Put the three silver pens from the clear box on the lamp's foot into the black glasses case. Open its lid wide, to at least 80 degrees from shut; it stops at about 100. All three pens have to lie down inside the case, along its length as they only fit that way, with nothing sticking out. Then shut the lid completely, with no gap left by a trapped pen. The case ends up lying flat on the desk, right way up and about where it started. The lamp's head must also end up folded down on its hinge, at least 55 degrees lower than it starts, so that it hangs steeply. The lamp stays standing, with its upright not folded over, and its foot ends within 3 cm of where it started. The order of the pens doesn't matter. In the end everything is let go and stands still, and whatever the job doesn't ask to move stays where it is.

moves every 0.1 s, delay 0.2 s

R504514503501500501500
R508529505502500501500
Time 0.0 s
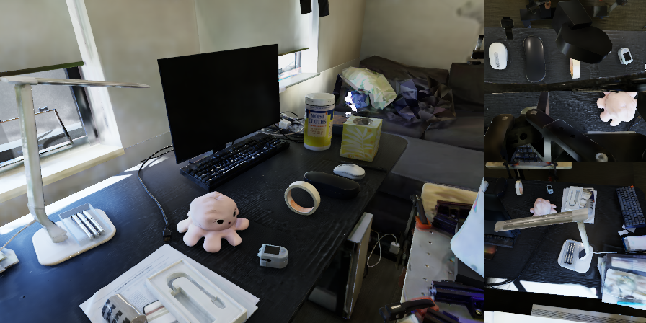C526 R541503429513597481441492420088e616443360

R511539507503500502500
R515545508504500503500
R518546508505500503500
R519544508505499504500
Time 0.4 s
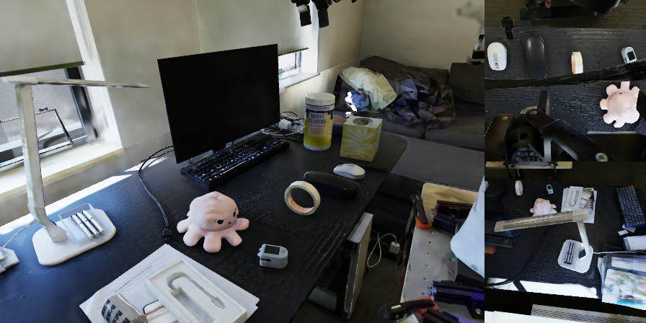C526 R541513431513597481440493421088e617443360

R520544507505499504500
R520544507506498504500
R519543507506498504500
R519544507506498504500
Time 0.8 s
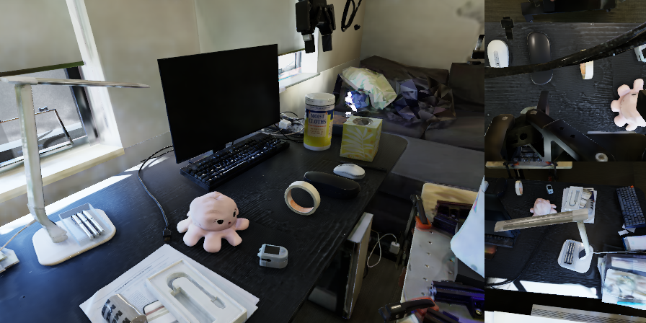C526 R546526434511598484439494421088e620443359

R518544507505499504500
R518543507505499504500
R518543507505498504500
R518543508506498504500
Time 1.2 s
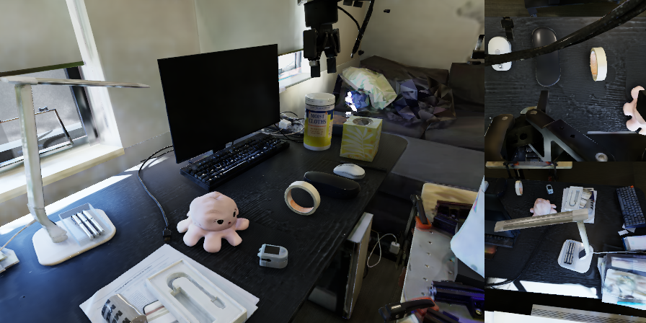C526 R550540436509599487439495421088e621444358

R517542508506498504500
R517542508506498504500
R517543508505498504500
R516543509505499503500
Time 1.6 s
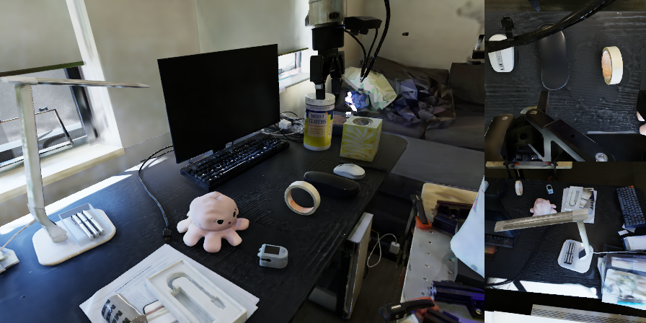C526 R554555438505599491439497421088e622444358

R516545510505499503500
R515545511505499502500
R515543511504498502500
R512532510504498502500
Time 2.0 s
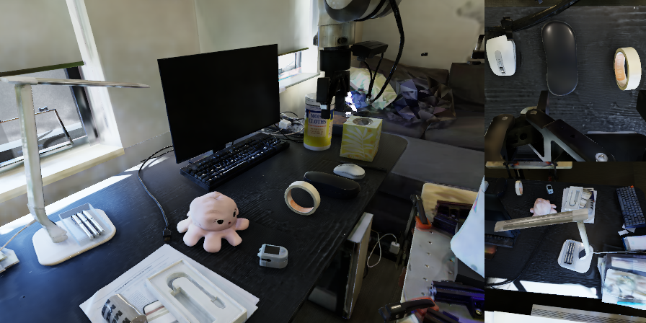C526 R558567440503600495438497421088e620444360

R510527510503498502500
R508522509503498502500
R507520509503498501500
R507518508503498501500
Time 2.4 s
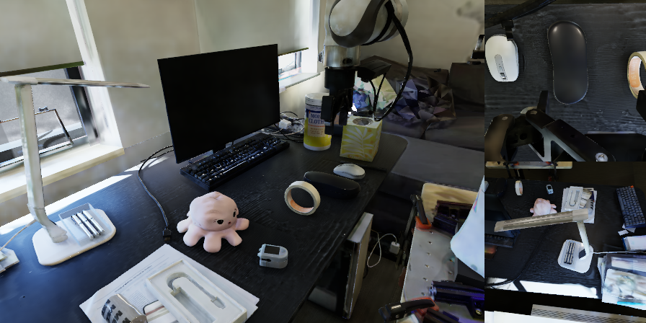C526 R561577441502600497439498421088e617444364

R506516507503499501500
R505513507502499501500
R505512506502499501500
R505510506502498502500
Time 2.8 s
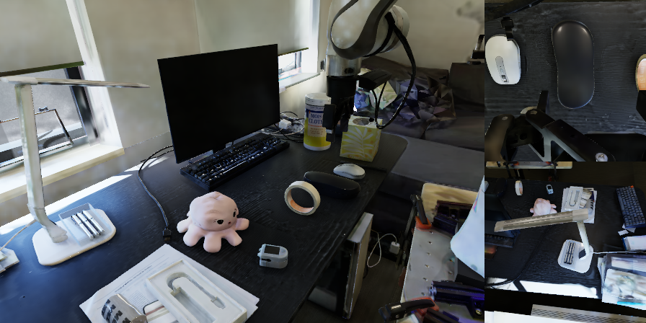C526 R562581442501600498438499421088e615444366

R505510506502498502500
R504509505502499502500
R503507505
R502504504
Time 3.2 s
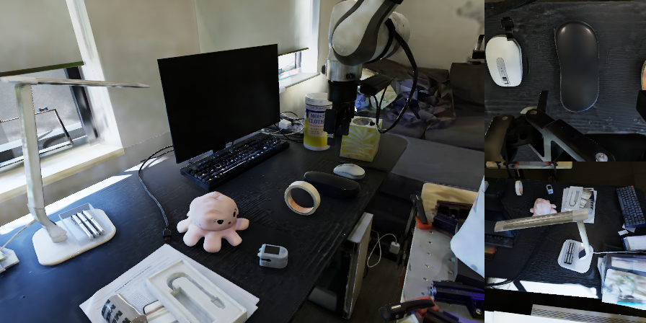C526 R563584443501600499439500421088e613444367

R501502504
R501501503
R501500503
R501500503
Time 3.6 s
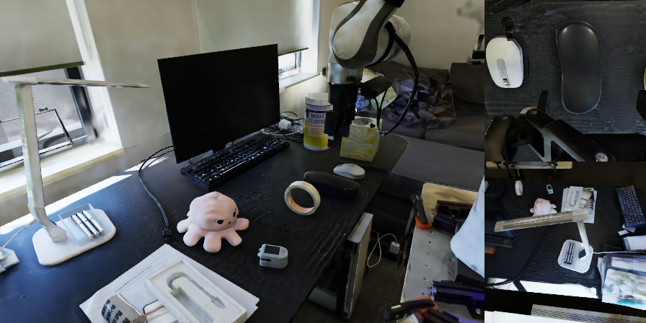C526 R563585443501600499439500421088e613444368

R501501503
R500500501
hold
hold
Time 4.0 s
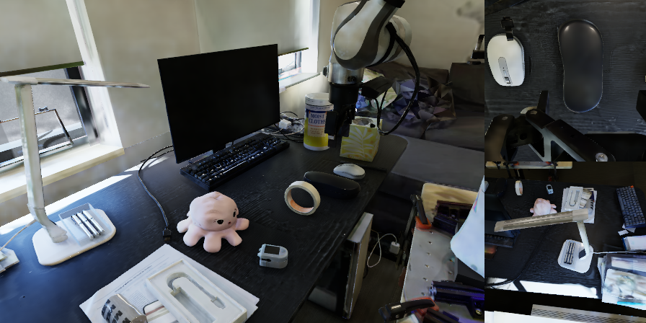C526 R564585444500600500439500421088e613444368

hold
hold
R504514497499498499500
R508528494499497498500
R510535493499497498500
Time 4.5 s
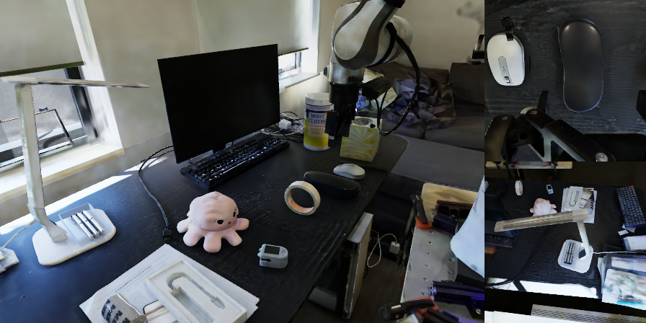C526 R564585444500600500440500420088e612444369

R512542492498497497500
R512546492498496497500
R510541494498496497500
R508541495499497497500
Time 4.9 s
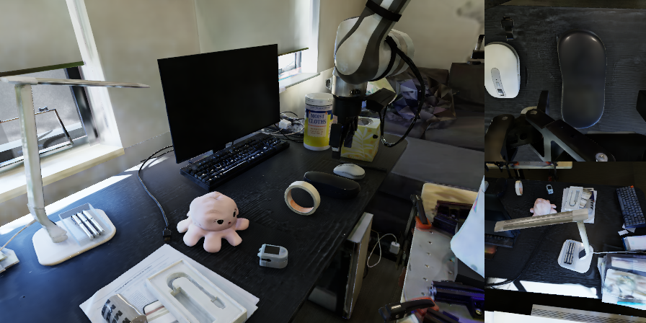C526 R567595441501600499442499419088e607445373

R505537496499497497500
R502533496499497498500
R500528497499497498500
R498523498
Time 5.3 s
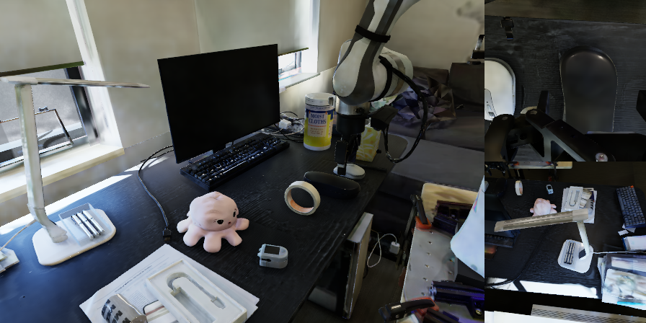C526 R571606439503600498444500417088e599448380

R497519500
R496516502
R495514504
R495513504
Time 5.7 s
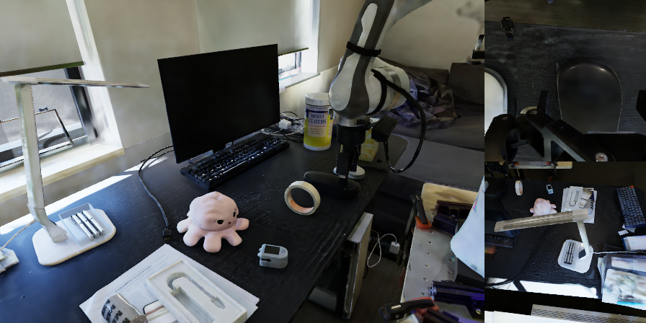C526 R572612438504600497445500416088e593451384

R495512505
R495512504
R494510504
R494508504
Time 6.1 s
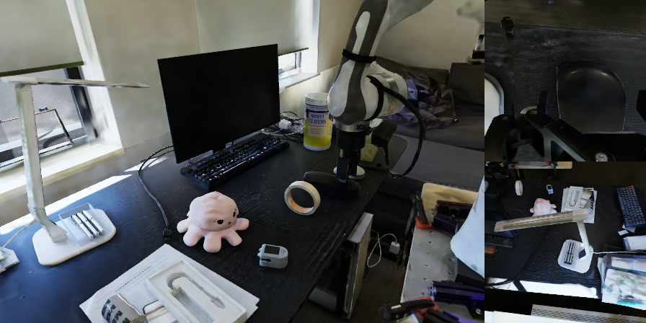C526 R572615438504600497445500416088e591452386

R493505504
R493503504
R494502504
R494502504
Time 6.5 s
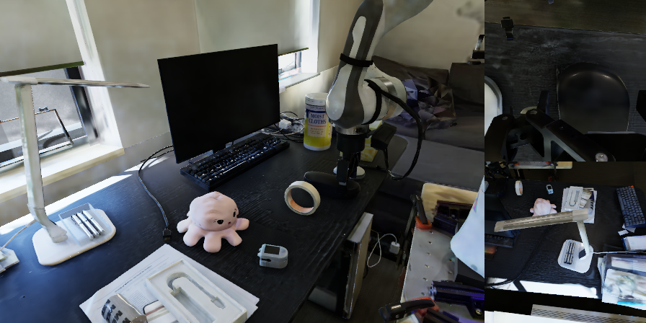C526 R572617438505600497446500416088e590453388

R495502503
R497502502
R498501500
hold
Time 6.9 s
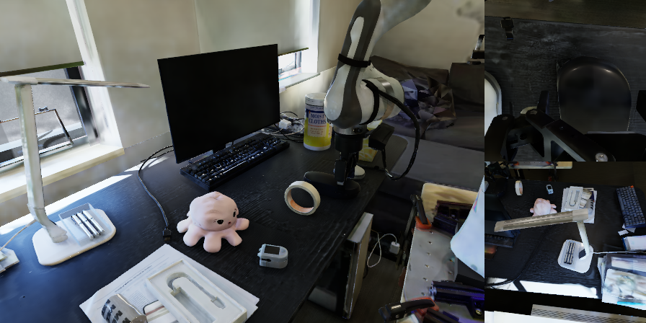C526 R570617439504600498446500416088e589454388

R500500499
hold
hold
R500499499500500500460
R500499499500500500460
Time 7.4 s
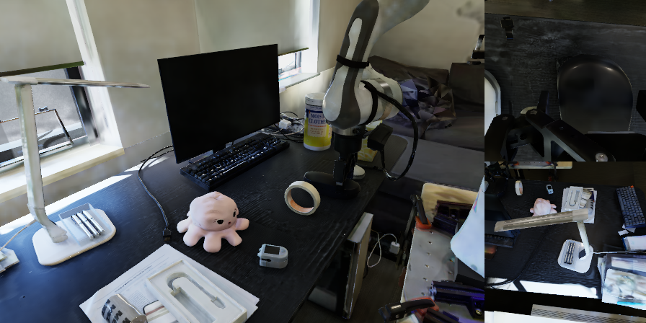C526 R570617439504600498446500416088e589454389

R500499499500500500460
R500499499500500500460
R500499499500500500460
R500499499500500500460
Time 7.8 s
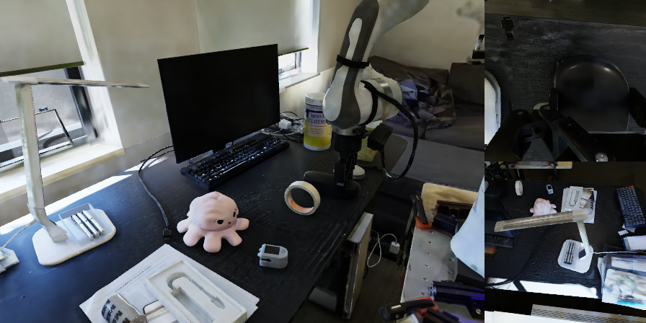C526 R570617439504600497446500416071e589454389

R500499499500500500460
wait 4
R500496499506500496490
R500493499511500492490
R499490497517501489490
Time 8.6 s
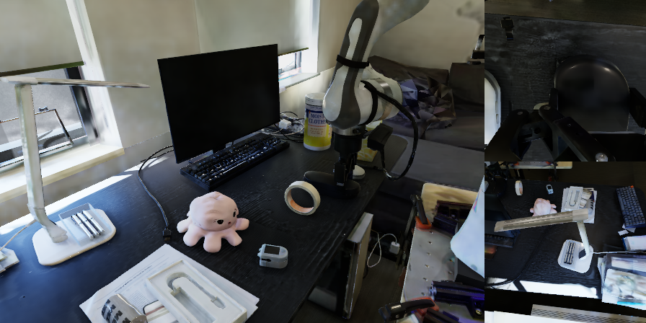C526 R570617439505600498446501416071e587454387

R497489495520501489490
R496490495522501489490
R497491497524501488490e444516431
R498492501525500487490e438526422
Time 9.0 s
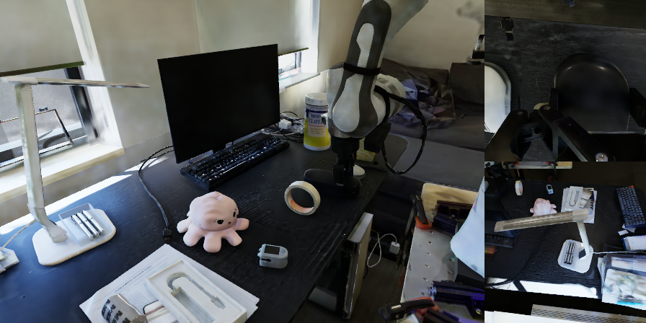C526 R570614438516598511447518417071e580454377

R499492505527500487490e437535413
R499491509528499486490
R500490513528499486490
R500490515528499486490
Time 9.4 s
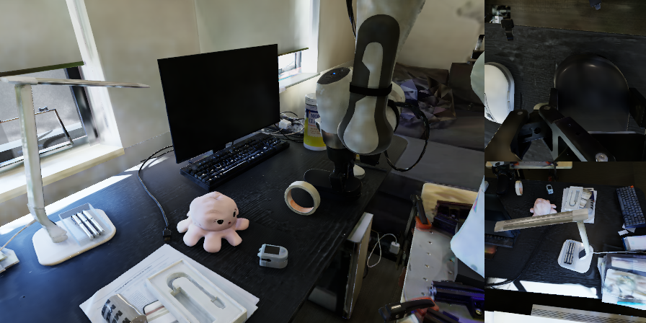C526 R569613433528592528451539422071e569459358

R500490515528499486490
R501491516522500490490
R501492518516500493490
R501494517510501496490
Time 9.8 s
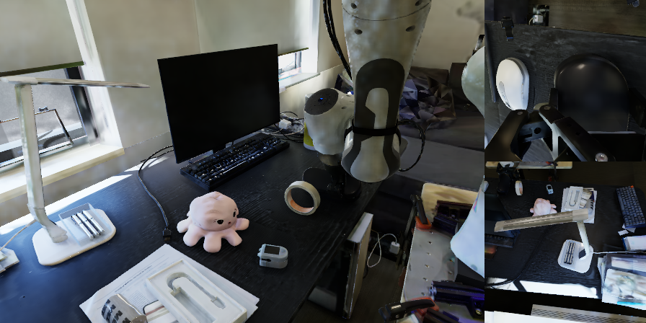C526 R569612432538580547458560432071e559470338

R499496514506501499490
R497497510504502500490
R496498507503502501490
R497498506
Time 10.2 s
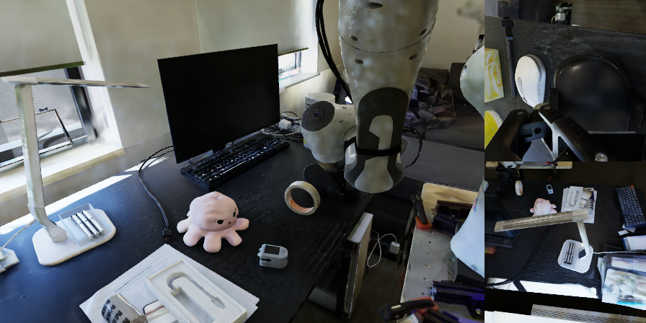C526 R570611435541575552460566436071e557476330

R498499504
R499499503
hold
hold
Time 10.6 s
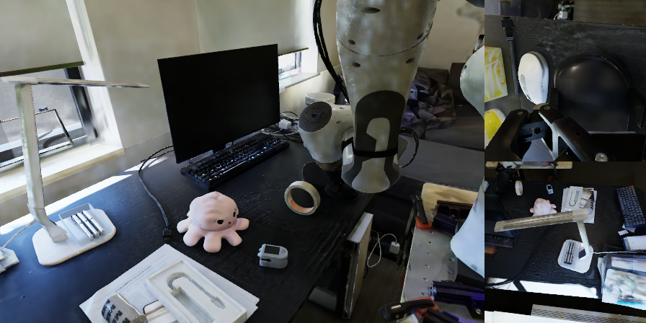C526 R569610437541574553459567438071e556477329

hold
hold
R501500499500500500517
R501500499500500500517
R501500499500500500517
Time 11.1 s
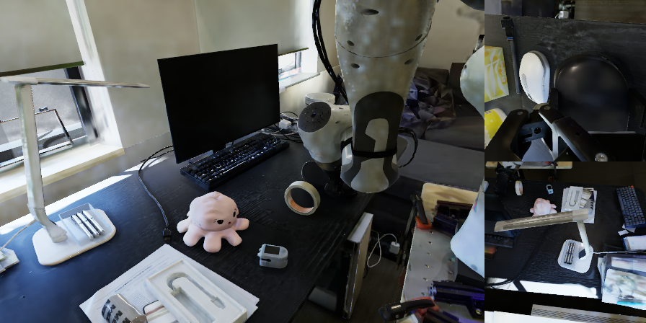C526 R569610437541574553459567438073e556477329

R501500499500500500512
hold
hold
hold
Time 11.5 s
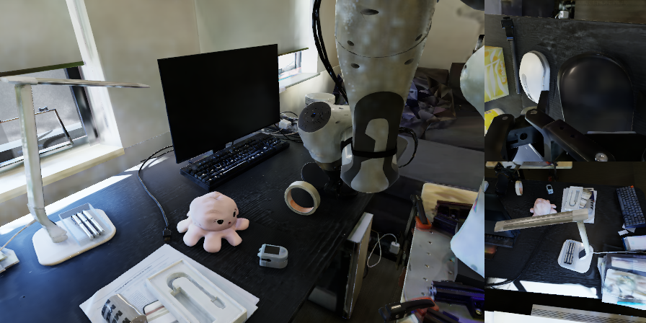C526 R569610437541574553459567438088e556477329

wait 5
R498494495
R495488491
R493483490493499505500
R492481489486499510500
R495483490479499513500
R497486490473499516500
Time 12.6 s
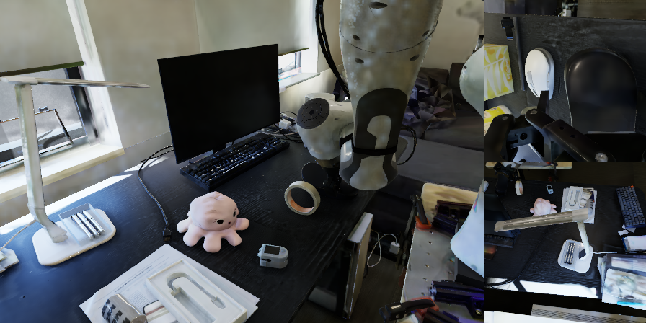C526 R567605438539576553457565438088e561471331

R497490492470498518500
R495494494469498519500
R494497498469497520500
R492497502470497521500
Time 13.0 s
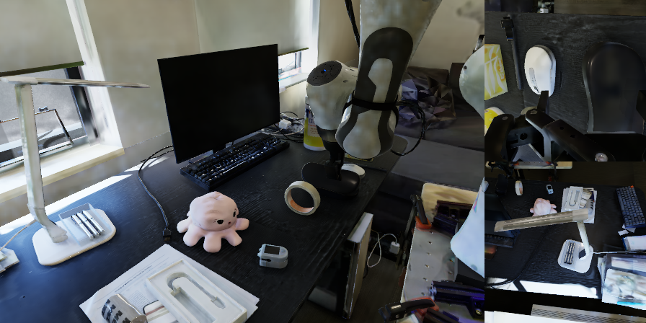C526 R569599440529589535450545427088e575457346

R489497508471497521500
R486496513472496521500
R485495518473496522460
R485494522474497523460
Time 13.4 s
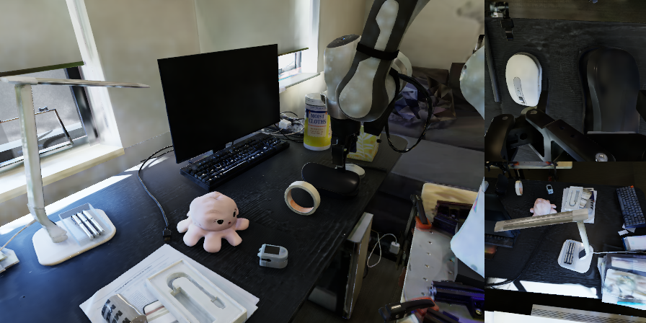C526 R571599441517598514445521419088e593448365

R485497523474497524460
R486500523474497523460
R486503523475497523460
R486504523477497522460
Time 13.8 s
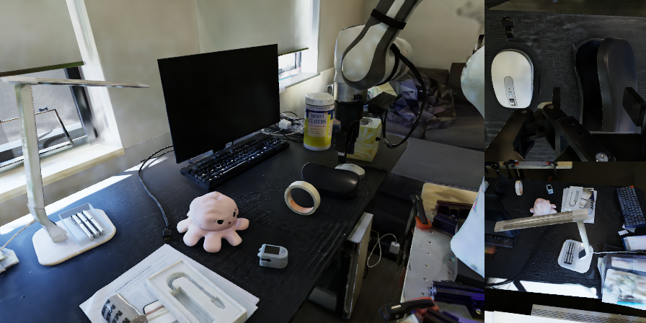C526 R571597447500600491443492418056e617449385

R486504519484497517460
R487506518486497515464
R489506516487497513474
R492506517488497512484e535540534
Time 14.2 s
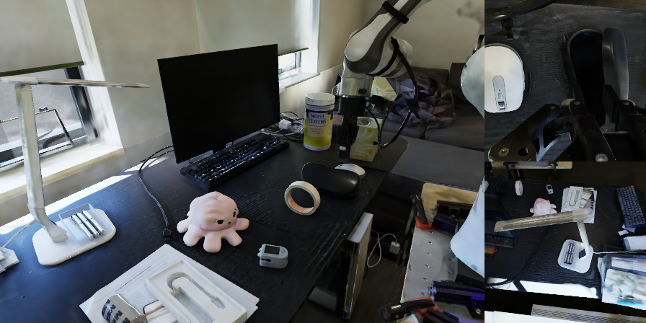C526 R570598451483594471446466423016e635458399

R493504516491498510493e527532527
R494505516492498510500
R495507515492498510500
R496508515491498510500
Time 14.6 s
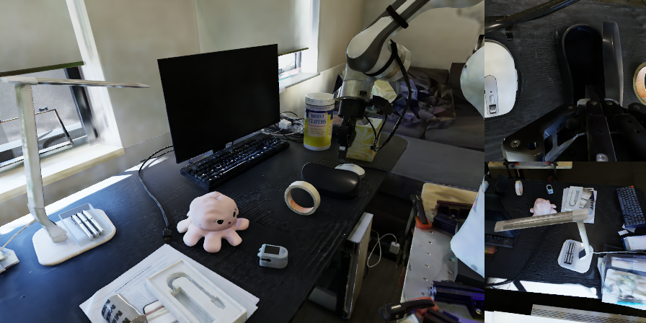C526 R569600452475588460449453428000e644466406

R496508515491498510500
R495506514494498508500
R494503513497499506500
R495501512499499504500
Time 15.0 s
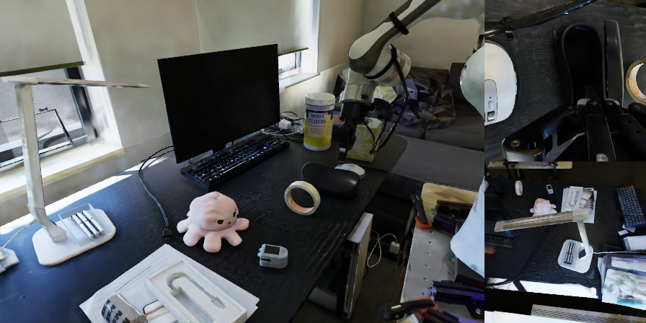C526 R570602453470582452453443432000e648472411

R496500511501498502500
R498499510
R499499510
R500499509
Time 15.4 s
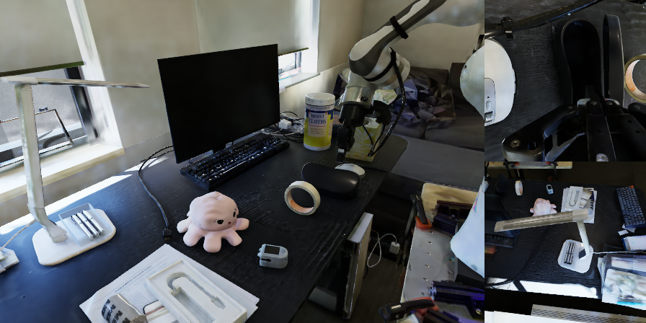C526 R569603454467581451454441433000e650476413

R501500506
R501500503
hold
hold
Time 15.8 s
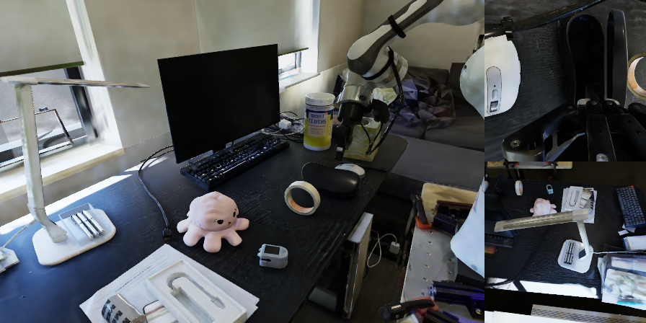C526 R569602456468581451456442432000e649476413

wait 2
R493512492499496500500
R487523485499492500500
R484529482500490500500
R484533482501492500500
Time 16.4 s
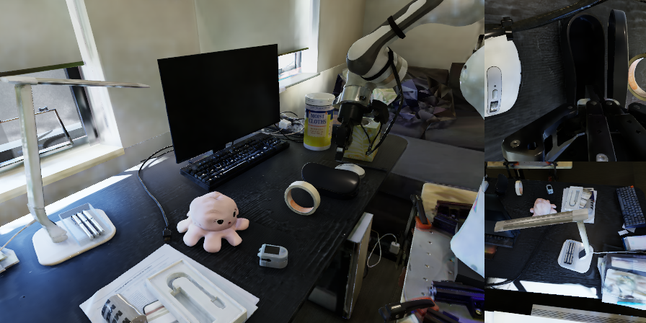C526 R567605453470580449459440431000e648478416

R486534485502496500500
R491526492503498500500
R495520495503500500500
R497514497503501500500
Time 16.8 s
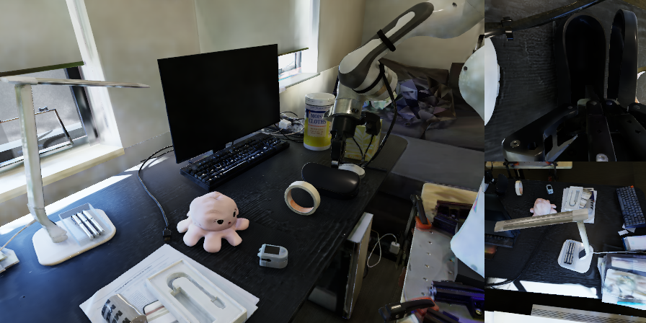C526 R563612448473579445463439430000e646481419

R498510499504501500500
R499509500504501499500
R497506497504501499514
R496504494504500499514
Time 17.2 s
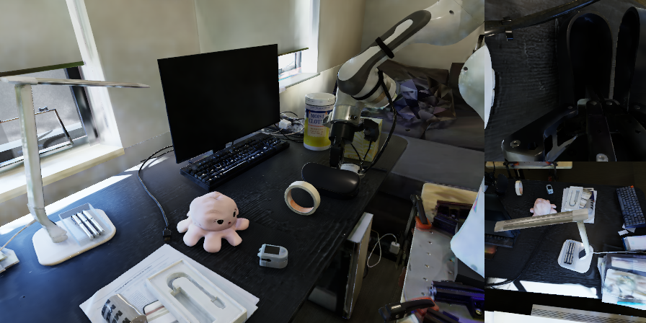C526 R562615447472579445464438430000e646483421

R495502492504500499527
R495499491504501499517
R495497490504501498528
R495497490504501498522
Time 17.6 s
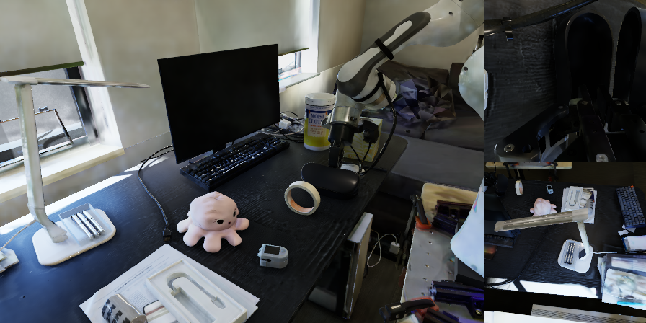C526 R561615445472578445464438430021e646483421

R497498491504502498527
R497499492504503498517
R498499493504503498514
R499499493504503498522
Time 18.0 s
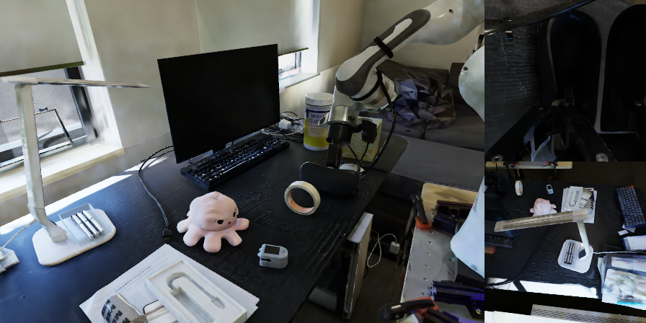C526 R559614442472578444465438430049e645482421

R499500494505503498514
R500499493504503498514
R501499496505503498500e504493493
R503499499505503498500
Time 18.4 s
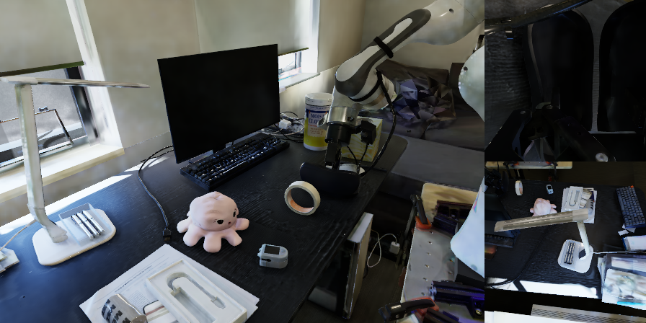C526 R558614440472578444466438430071e645482420

R504499500504503498500
R504499500504503498500
R503499500504503498500
R503499500504502497500
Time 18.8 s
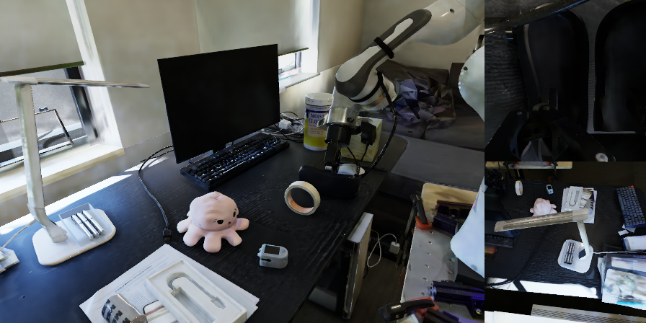C526 R557614439472578444465438430072e646482420

R503499500504502498500
R503498499503501498500
R503498499
R502499499
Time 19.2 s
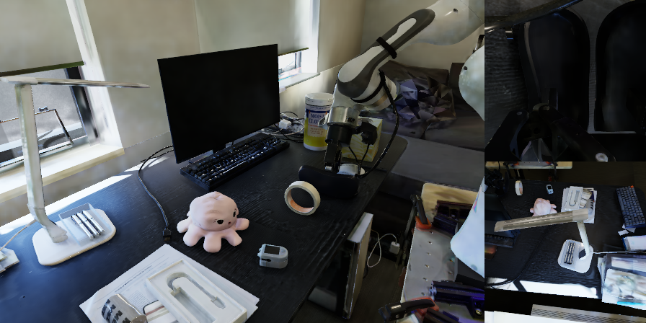C526 R558614439472580448463440429072e646481419

hold
hold
hold
R498500500
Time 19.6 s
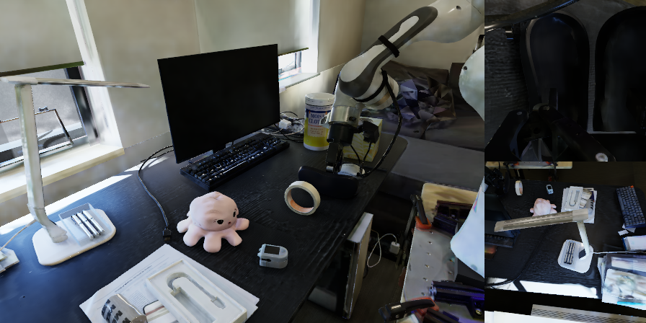C526 R559613439473581449462442428072e646480418

R498500500
R498500500
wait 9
R501496504499500500473
R502492507499500500473
R509472519499500500476
R515453529499500500486
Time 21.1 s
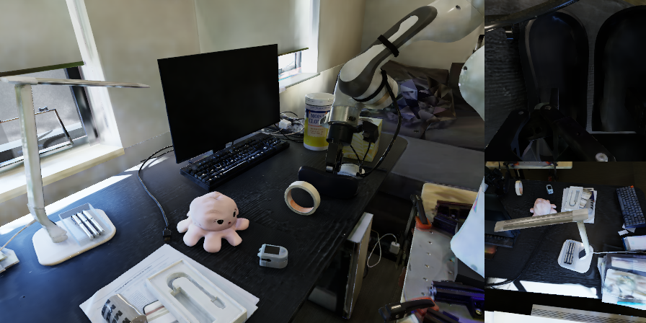C526 R558613440473581449462442428054e647479417

R512442525505501497500
R508440516512501494500
R498452494518501490500
R492466476521501486500
